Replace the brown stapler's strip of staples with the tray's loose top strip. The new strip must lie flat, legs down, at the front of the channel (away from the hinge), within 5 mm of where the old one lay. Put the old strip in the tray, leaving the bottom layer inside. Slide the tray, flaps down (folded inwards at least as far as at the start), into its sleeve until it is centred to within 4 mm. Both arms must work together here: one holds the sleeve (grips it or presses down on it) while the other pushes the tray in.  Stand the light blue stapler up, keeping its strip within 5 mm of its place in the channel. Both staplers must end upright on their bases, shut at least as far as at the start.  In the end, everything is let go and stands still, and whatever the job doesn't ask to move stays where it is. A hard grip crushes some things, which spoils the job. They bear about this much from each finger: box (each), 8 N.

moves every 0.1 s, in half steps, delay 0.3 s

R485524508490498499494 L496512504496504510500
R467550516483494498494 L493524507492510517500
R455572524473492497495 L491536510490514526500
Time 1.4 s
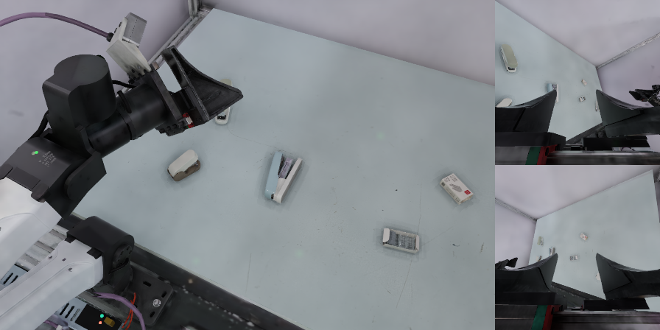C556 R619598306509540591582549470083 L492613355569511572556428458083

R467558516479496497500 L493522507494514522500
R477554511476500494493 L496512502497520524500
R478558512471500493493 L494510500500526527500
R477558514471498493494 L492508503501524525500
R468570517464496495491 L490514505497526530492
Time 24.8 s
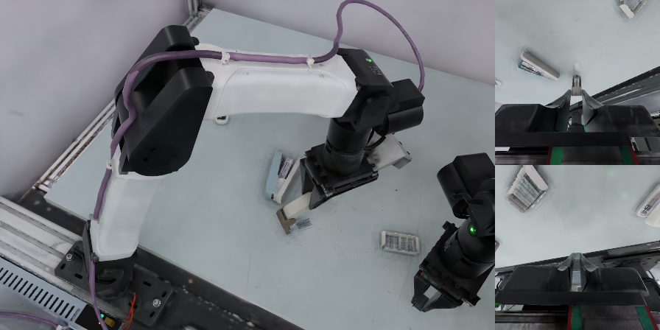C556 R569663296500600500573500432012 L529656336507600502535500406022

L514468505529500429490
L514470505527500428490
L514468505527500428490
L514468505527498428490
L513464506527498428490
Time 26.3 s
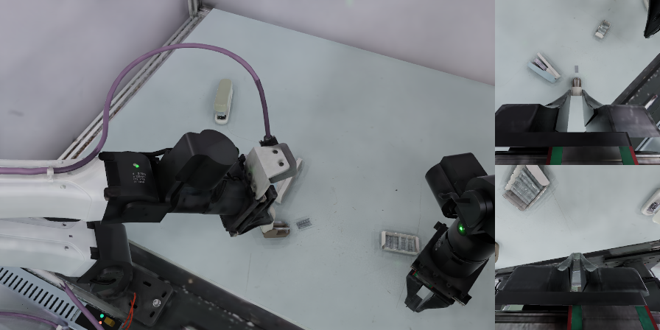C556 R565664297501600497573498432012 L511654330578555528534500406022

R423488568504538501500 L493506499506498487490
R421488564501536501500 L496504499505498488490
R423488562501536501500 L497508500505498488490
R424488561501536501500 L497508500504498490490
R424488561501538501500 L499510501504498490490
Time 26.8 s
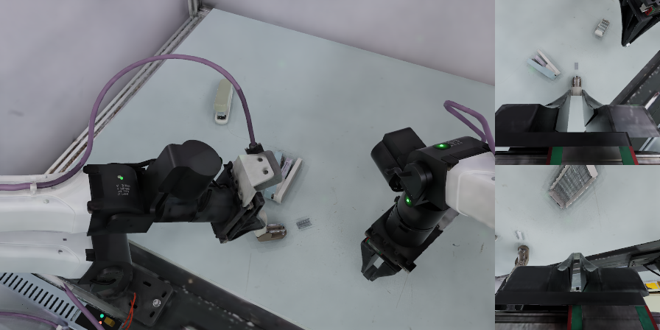C556 R552665308500600499566499424012 L508656328580552529534500406022

R425486559500536500500 L500506503504498490490
R425488559500536500500 L502506504504498490490
R425488556500536500500 L502508504505498488490
R439490547500532500500 L503506503505498488490
R444488541499528499500 L507500504505498488490
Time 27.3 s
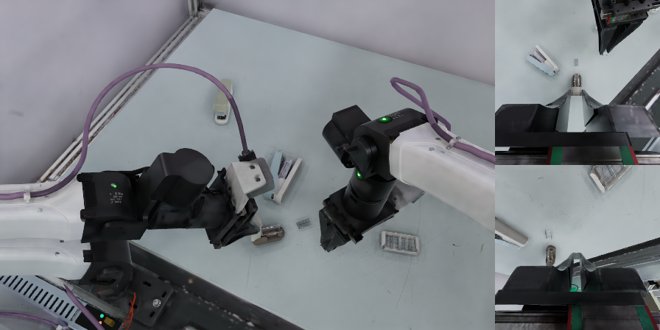C556 R535665321500600500551500414012 L506659327581552529534500406022

R454488536499522499500 L512490505505498486490
R459488533499520499500 L512490508504498487490
R471490523499514499500 L513490506504498487490
R482500508497512497500 L513490506504498487490
R489506498499508499500 L513490506505498488490
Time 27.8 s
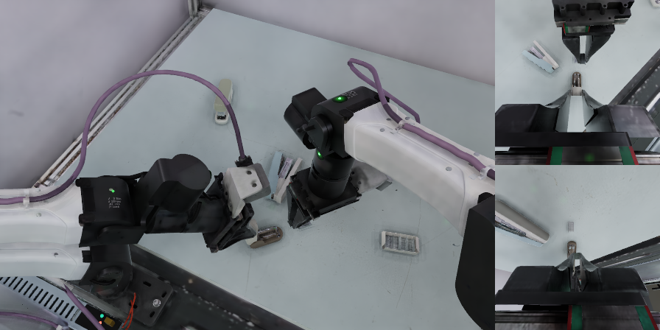C556 R523665331499600500539501408012 L505661327580552529534500406022

R490512496499506499500 L510490507505498488490
R491508498 L509488505504498490490
R493512499 L507490504502498491490
R492516500 L507490504503498494490
R492520500 L506490503
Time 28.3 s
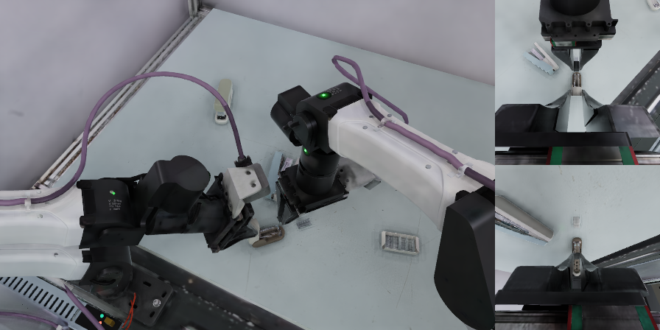C556 R519666332500600499536499407012 L505661327582550530534500406022

R490524499 L504492501
R490522499 L503496500
R493516502
R494508503
R497506503
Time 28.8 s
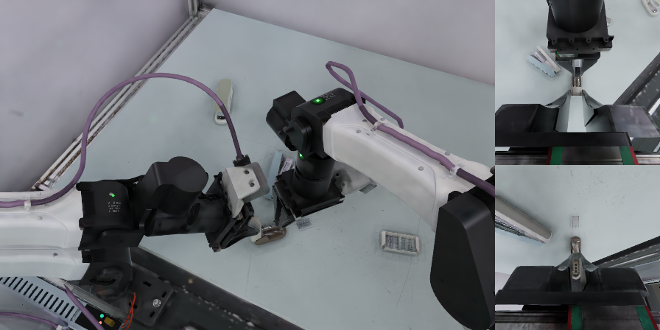C556 R518668331500600499536499407012 L506660328583547531535501406022

R497504503
R499504501
R499504501
hold
hold
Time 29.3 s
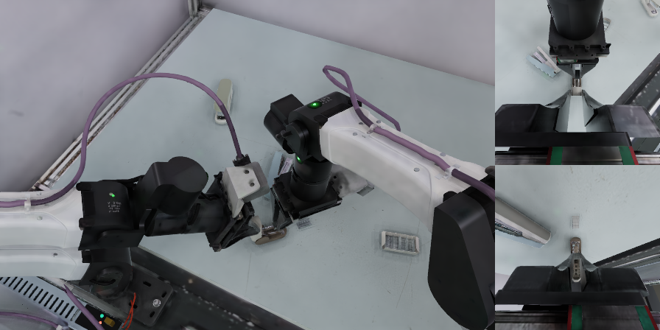C556 R517669331500600499535499406012 L506660328583547531535501406022

hold
hold
hold
R496502499
R491502498
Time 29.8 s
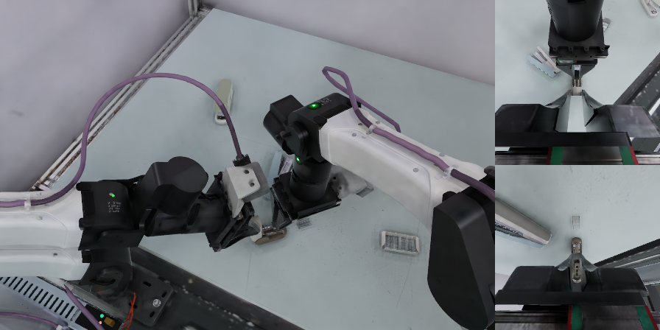C556 R517669332500600499534499406012 L506660328583547531535501406022

R486502498
R483500498
R486498501
R490496505
R493496507
R496498510
R496498510
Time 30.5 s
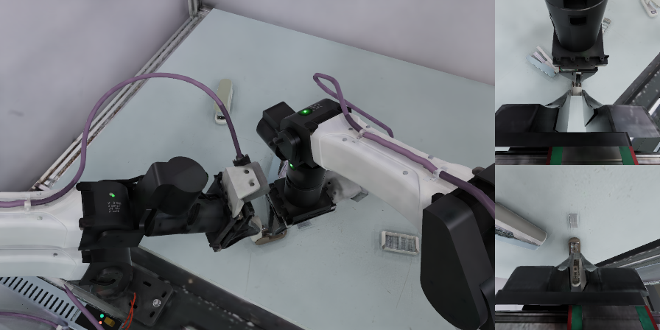C556 R516672330501600498534497406012 L506660328583547531535501406022

R497498506
R499498504
R499496504
R499496504
R500496503
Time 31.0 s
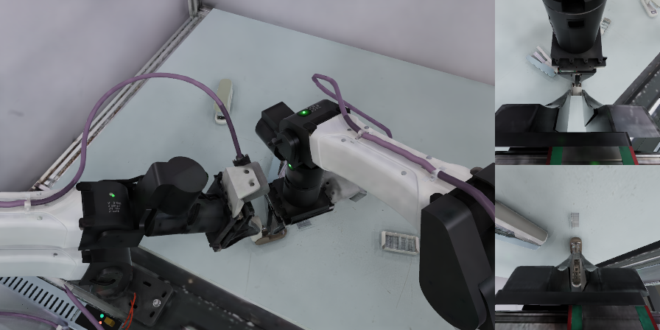C556 R515672330501600499534498406012 L506660328583547531535501406022

R500496503
R500496503
R500496503
R500496503
R499496501
R499496501
R499496501
R499496501
R499496501
R499496501
R499496501
R499496501
R499496501
R499496501
R499496501
R499496501
R499496501
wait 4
R500502500
R500504500
R500506500
R501506499
R501506499
R501506499
R500506497
R500506497
R500506497
R501506499
R503506497
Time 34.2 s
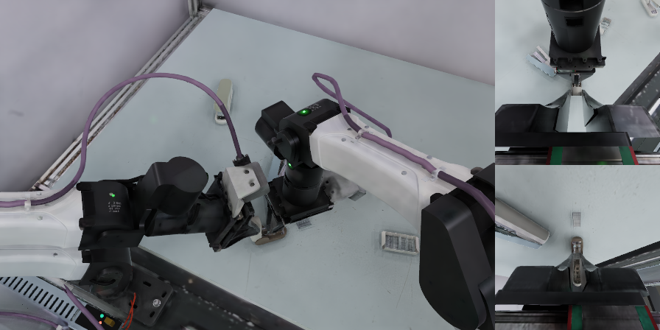C556 R515672331500600499534499406012 L506660328583547531535501406022

R504506496
R503506494
R501504496
hold
hold
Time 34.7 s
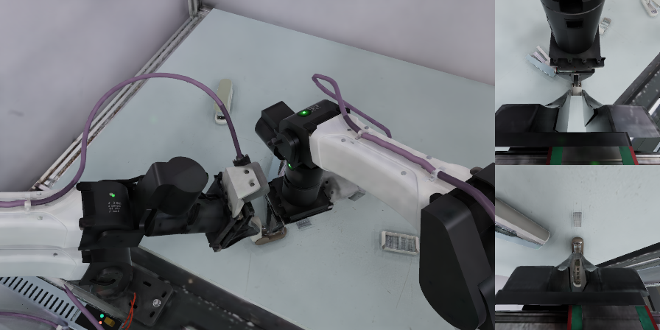C556 R515672331500600500534500406012 L506660328583547531535501406022

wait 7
R500500500500500500507
R500500500500500500507
R500500500500500500506
hold
hold
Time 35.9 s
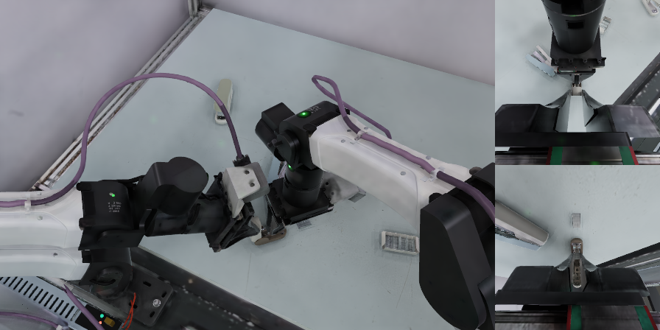C556 R515673331500600499534499406014 L506660328582547531535501406022

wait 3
R501488501
R504478501
R509470502
R513460504501500496500
R536458514508498483507
R556458524513496474507
R558466525513496474505
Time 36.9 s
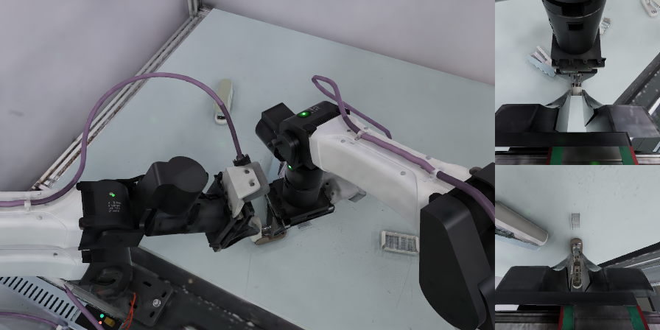C556 R515672331501600499534499406017 L506660328583547531535501406022

R562472526514496472500
R558472528514498472500
R555472528516496474500
R548472527514496475500
R538474523512496481500
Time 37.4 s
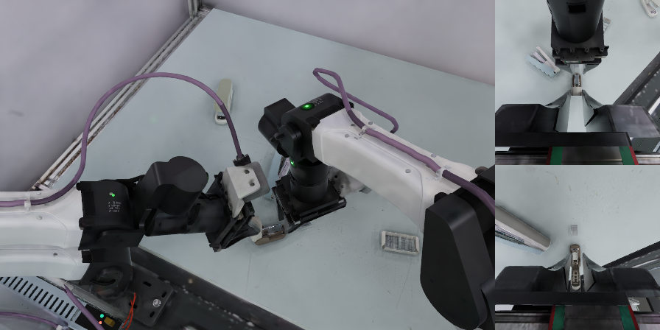C556 R521670332511599501535497406024 L506660328583547531535501406022

R531480520511498485506
R524486519509498487506
R521494516509498487505
R519500515509498487500
R516504512509498484500
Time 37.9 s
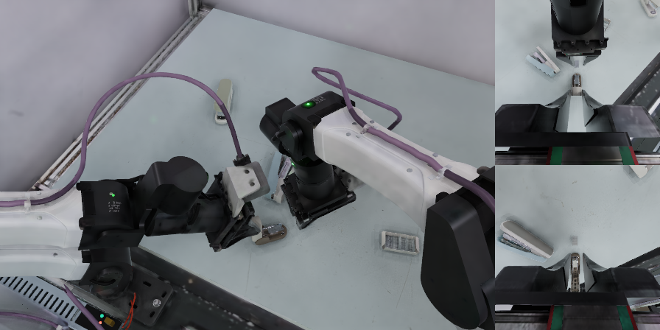C556 R527670334524597507536498407027 L506660328583547531535501406022

R515508511508498485500
R512508508507498490500
R510508507505500491500
R506506505504500493500
R505502507503500494500
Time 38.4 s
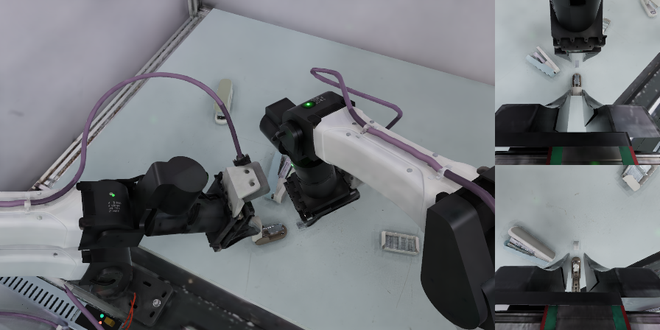C556 R529670336529595510536499407029 L506660328583547531535501406022

R505502507
R505502507
R502502507
R500502506
R499502504
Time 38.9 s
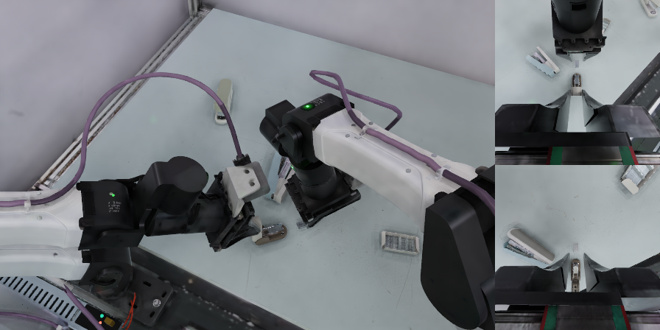C556 R530670336530595511536499407029 L506660328583547531535501406022

hold
hold
R501496499
hold
hold
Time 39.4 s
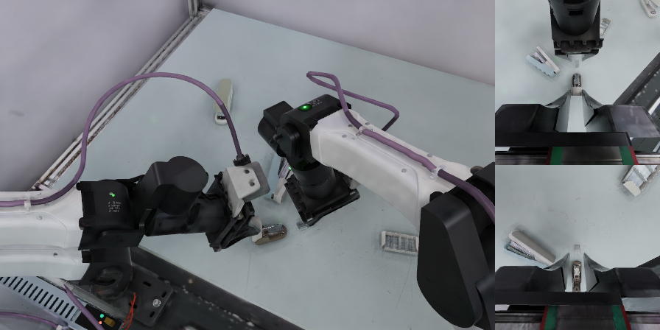C556 R530671337532594512536499407029 L506660328583547531535501406022

hold
hold
hold
R500508500
R500516497
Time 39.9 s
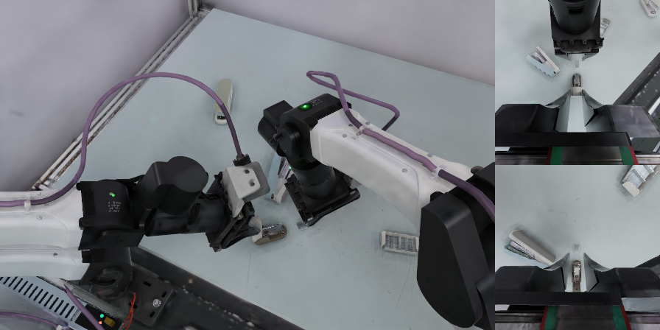C556 R531671337532594511536499407029 L506660328583547531535501406022

R500522497
R500526497
R500530497
R499530499
R499532499501500501493
R499532499501500501493
R499528499501500501494
R499520499
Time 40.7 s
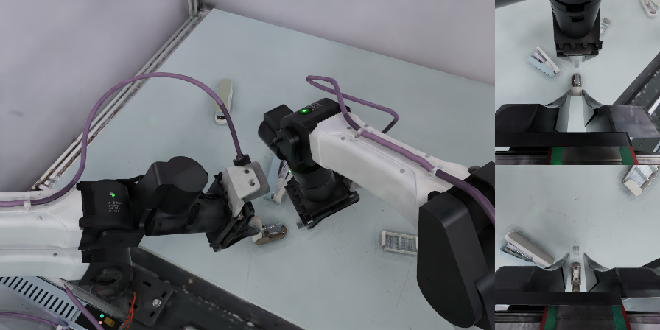C556 R531673336532594511536499407029 L506660328583547531535501406022

R497516500
R499516499
R499514499
R500514497
R500512497
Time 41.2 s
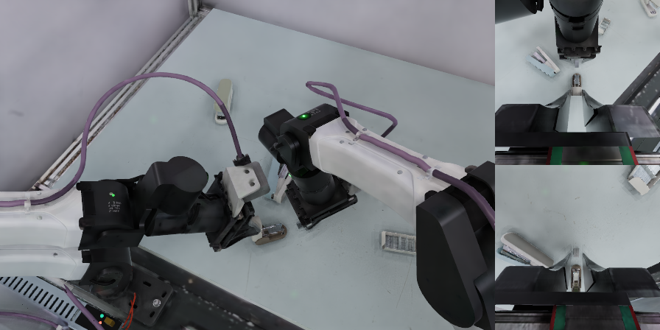C556 R531675336532594512536500407023 L506660328583547531535501406022

R499506499
hold
hold
hold
hold
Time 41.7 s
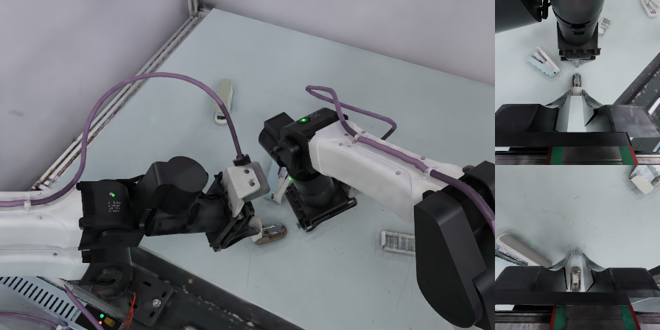C556 R531677336531594512536500407023 L506660328583547531535501406022

hold
R501500499499500499486
R501500499499500499486
R501500499499500499490
hold
hold
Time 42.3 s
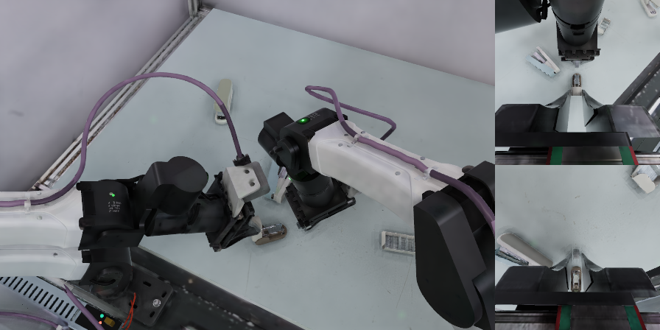C556 R530677336531594512536500407019 L506660328583547531535501406022

hold
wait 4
R500488500
R500474500
R500462500
R499454504
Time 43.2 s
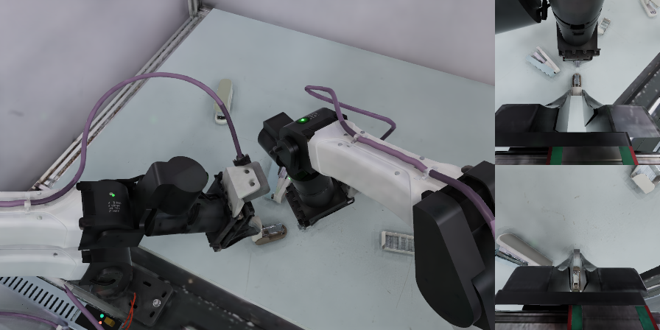C556 R531677336532594512536500407011 L506660328583547531535501406022

R524448497503506503500 L504500501495500512490
R550442489503514503500 L509502502491500522490
R569438484503520503500 L513500504489500527490
R587436481506530503500 L517494505488502532490
R596440486509538505500 L514496505486502533490
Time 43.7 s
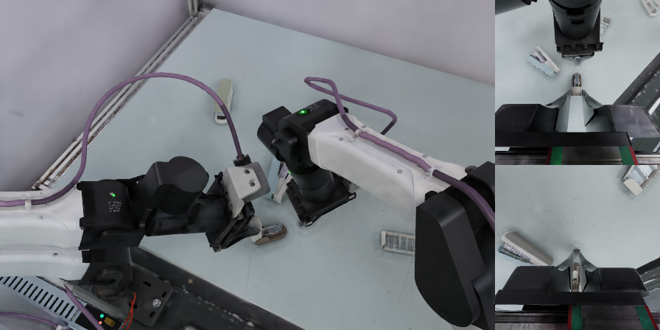C556 R531673336533594510536498407011 L506660328583547531535501406022

R587454484509538505500 L510496504486500530490
R587468481507538504500 L510498504486500533490
R585474483509540505500 L506500503485500535490
R578476485509538505500 L504502501485500535490
R580476489513540506500 L504504501482500538490
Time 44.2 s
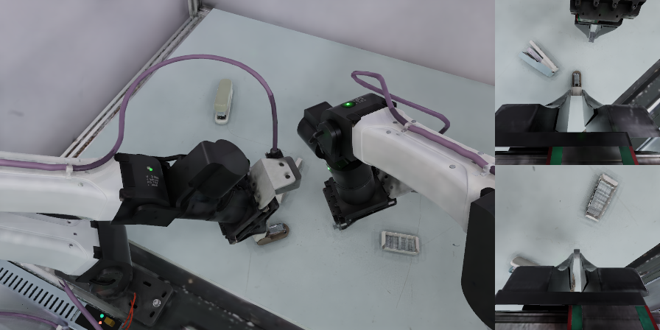C556 R547668331536593502519495402011 L510661329570566527534502406022

R580478492515542508500 L501506501481500542490
R562480491513534506500 L500504500483500536490
R563490492513530506500 L497506500481500539490
R563502495513524506500 L494508497480500544490
R548502495512518508500 L491506498482498535490
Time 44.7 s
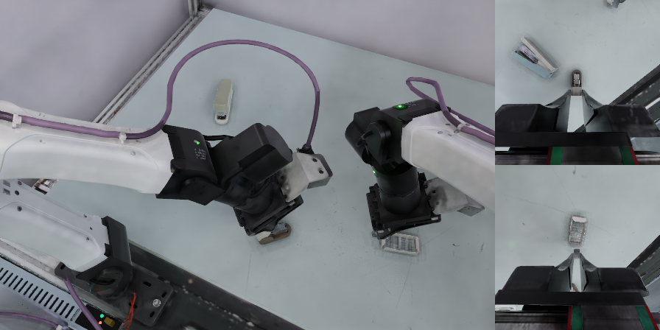C556 R563668326537593493496494400011 L514662330554581522534502406022

R531494504512512508500 L491510498481498539490
R506484514515504508500 L486510495480498544490
R495482512515500508500 L490514496476498554490
R495482509513500506500 L491516498475498555490
R495480506512500508500 L481518494475498558490
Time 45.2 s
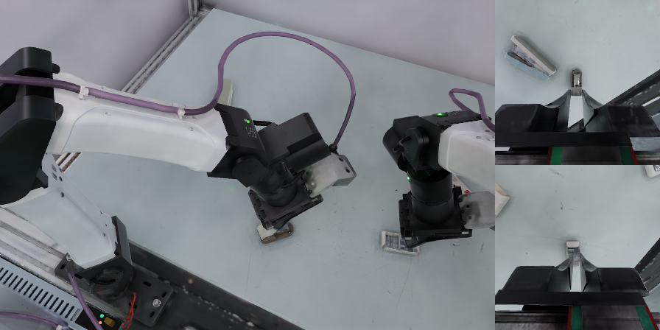C556 R574670324536592488482494402011 L517664331537591516533502406022

R495482506510500507500 L475520491473498559490
R493488505506500505500 L475520491472498561490
R496500502 L471516490478496548490
R497506497 L468508490482496532490
R500508497 L467502489488496519490
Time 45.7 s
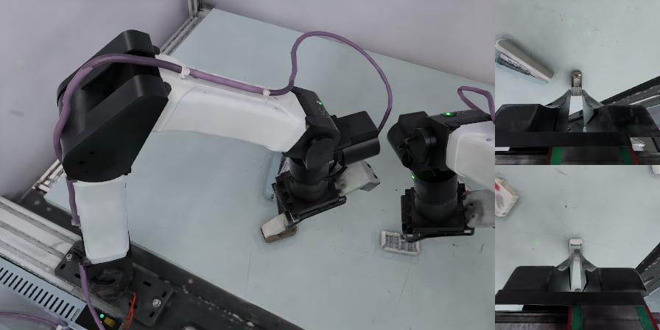C556 R574667325535594494482500402011 L521667333509599506533503406022

R501508496 L471500490489496515490
R501506496 L471500490491498513490
R501506499 L471500490491498513490
R501504499 L473500492491498513490
R501504499 L477500493493498510490
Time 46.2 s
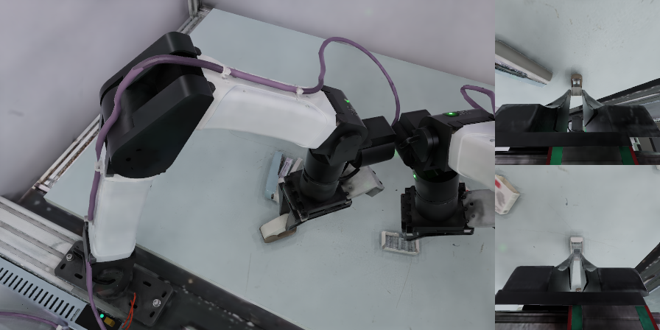C556 R573667325533594495482501402011 L521668333499600502533502406022

R501504499 L486498495496498507490
R501504499 L494496497
R501504499 L499494499
R501504499 L501494499
L503496500
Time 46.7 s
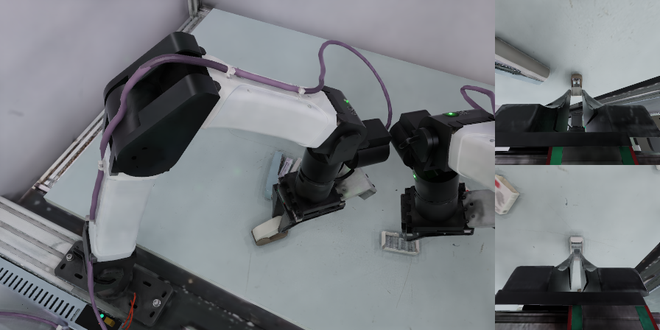C556 R573667325533594495482501402011 L517669332493600498534500406022

L503496500
L504496501
L504496501
L504496501
L504496501
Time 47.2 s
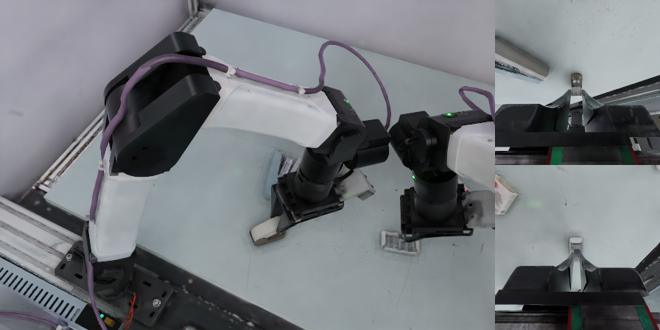C556 R573668325533594494482500402011 L517669332492600498534500406022

L503496500
L503496500
hold
hold
L501498499501502499514
L501498499500502500506
L500498500500502500505
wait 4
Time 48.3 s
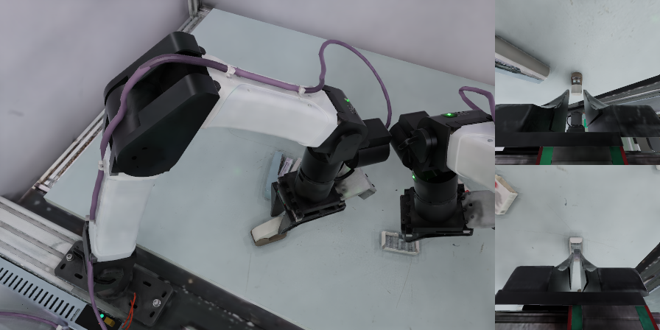C556 R573668325533594494482500402011 L517669332492600498534500406028

L500500500500500500514
L500500500501500499514
L500500500501500499511
hold
hold
hold
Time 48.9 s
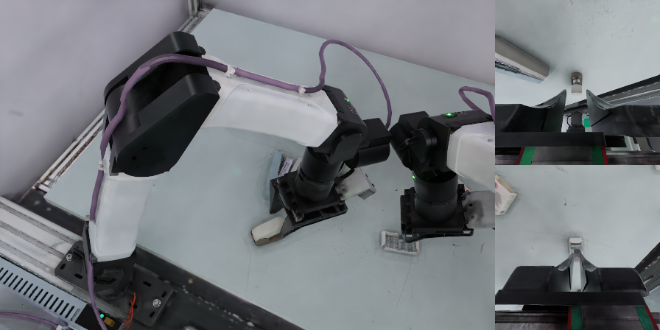C556 R573668325533594494482499402011 L517669332492600498534500406041

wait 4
L497482500501500496500
L494462497503500494500
R500510503 L493444496504500490509
R500520503 L488434495504502490509
R499530504 L488450516501486496507
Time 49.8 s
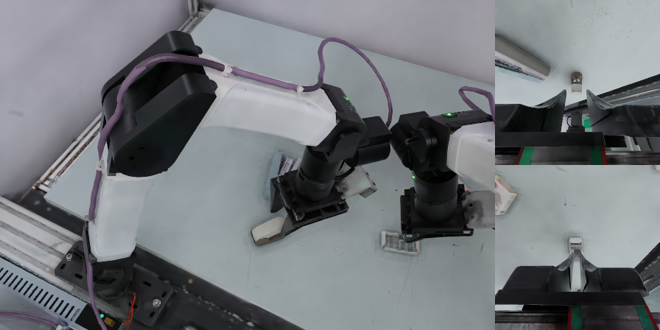C556 R573668325533594494482499402011 L518667332494600498534500406041

R499536504 L489470539499470501500
R500538503 L494488551499458504506
R500536500 L497496557499448504506
R500526500 L500506554497444506505
R500518500 L501512550495444509500
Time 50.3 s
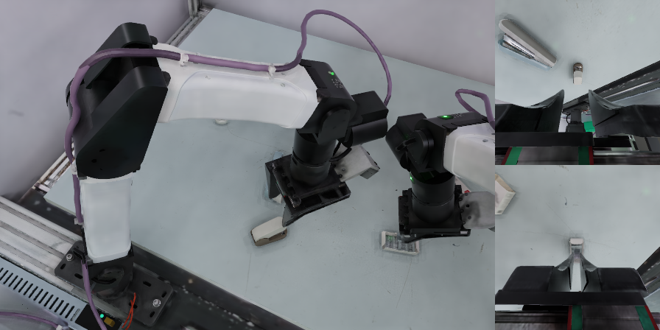C556 R573670325533594493482499402011 L517657334502600501539500408050

R500514500 L503514551495444509508
R500514497 L503512551496442507508
R501514496 L501512550495442506506
R501514496 L503512548496442504500
R501512496 L503522551495444506507
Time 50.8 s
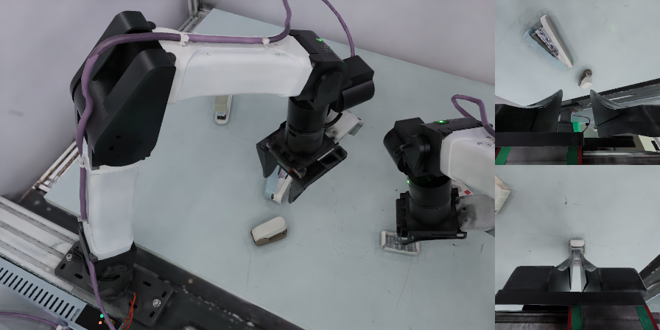C556 R573672326533594494482500402011 L517656344503600502566499425060

R500506500 L503530548495448506507
L503530535496460507506
L503534527497472506500
L507534522499480504500
L508536524499484501500
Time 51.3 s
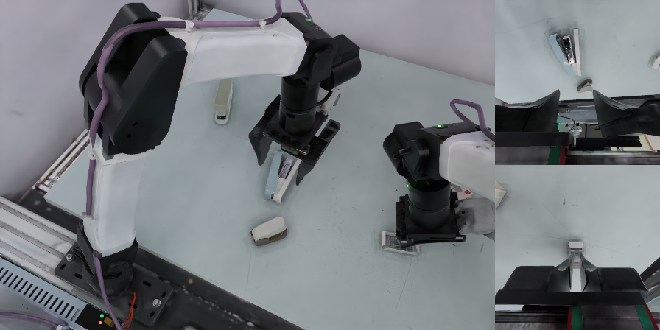C556 R573674325533594494482500402011 L517657352502600502586499448069

L505540524497486503500
L503542524497486503500
L501542520496488504500
L500542518496490504500
L497544516495490506500
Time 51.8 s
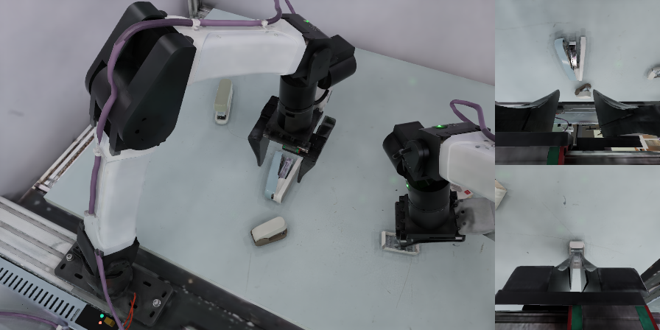C556 R573674325533594494482500402011 L517660355502600501590499457070

L496540513495492506500
L495536509495492506500
L495532506496494507500
L493530505496494507500
L492530503496494507500
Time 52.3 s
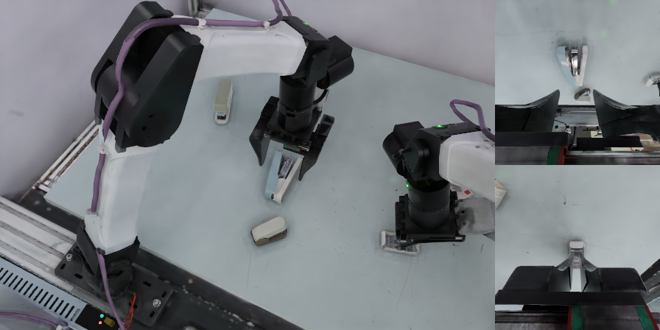C556 R573674325533594494482500402011 L518662357502600502591499459070

L493528502495494506500
L493526502495496506500
L493518502496496504500
L496506502
hold
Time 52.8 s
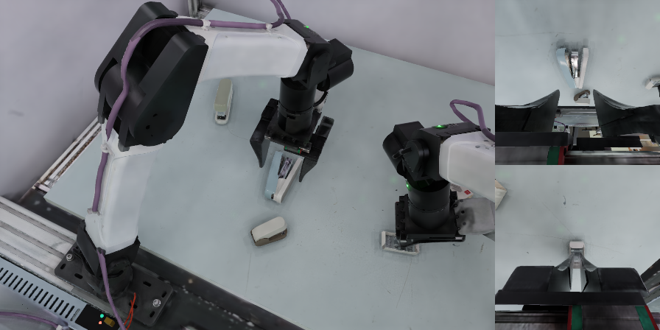C556 R573674325533594494482500402011 L518665357501600501592499461070

hold
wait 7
R500500500500498500506 L500514500
R500500500500498500506 L500532500
R500500500500498500505 L500540500500500500490
L501540501500500500490
